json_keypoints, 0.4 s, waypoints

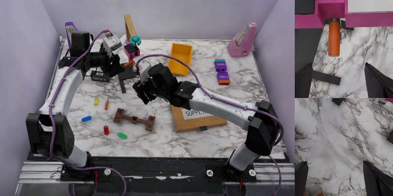R 298 67 185, 57 60 -57, 77 -64 10, 55. L 385 163 242, 46 -78 -43, -86 -51 -1, 52. Camera -175 60 936, 50 -1 -87, 0 -100 1
{"right": {"points": [230.1, -4.8, 252.7, 269.5, 90.8, 181.2, 326.9, 43.1, 188.4]}, "left": {"points": [329.4, 256.7, 293.7, 354.0, 145.2, 242.2, 415.8, 181.7, 242.6]}}

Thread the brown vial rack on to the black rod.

{"right": {"points": [215.5, 5.9, 219.9, 212.4, 84.6, 122.1, 280.9, 57.8, 126.1]}, "left": {"points": [329.4, 256.7, 293.7, 353.6, 144.9, 242.2, 416.2, 181.9, 242.7]}}
